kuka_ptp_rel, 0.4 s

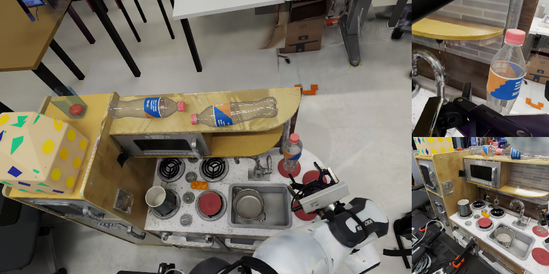R joints -28 58 -14 -91 114 108 28, 697 -308 222, 88 41 -23, 44 -89 11, 84. Camera 308 -202 1141, 47 22 -85, 11 -97 -19

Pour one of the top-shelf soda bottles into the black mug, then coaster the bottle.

PTP_REL {A1 8.52, A2 -13.82, A3 -5.27, A4 -2.19, A5 -24.96, A6 6.30, A7 11.21}
GRIP(84.0)
